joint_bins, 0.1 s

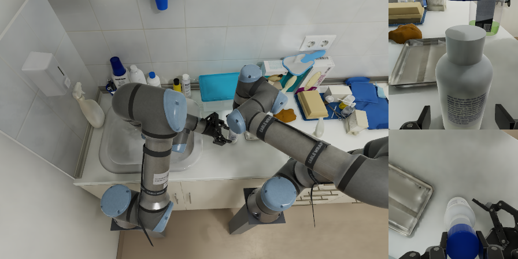R joints -52 -72 -127 -71 90 187, 350 -204 176, 0 -1 -100, -50 86 -1, 37. L joints -108 -125 -131 9 31 64, 351 -190 45, -7 -87 -48, -100 8 0, 77. Camera -195 12 1015, 52 -1 -85, -4 -100 -1

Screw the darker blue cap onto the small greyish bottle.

128 128 128 128 128 128 1 127 127 129 129 128 127 227
